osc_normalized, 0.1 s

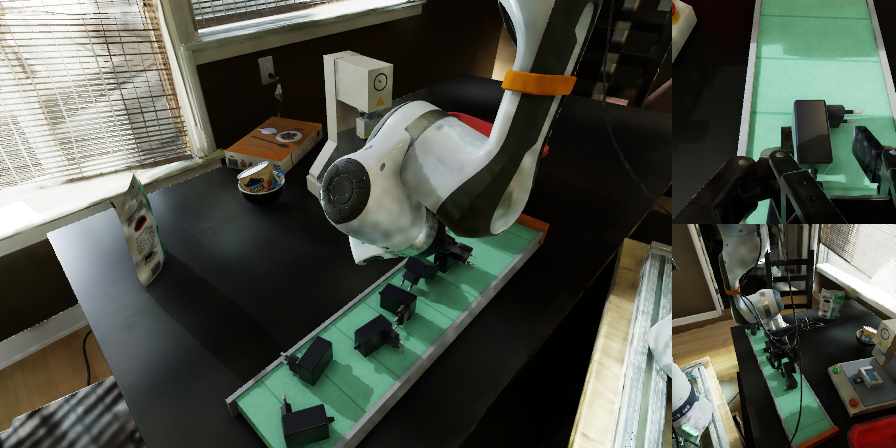R 368 -25 91, -10 -73 -68, -99 11 2, 47. Camera 191 502 535, 51 -63 -59, -80 -60 -4

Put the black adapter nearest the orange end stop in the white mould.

[-0.001, -0.002, -0.001, 0.002, -0.003, 0.001, -0.06]
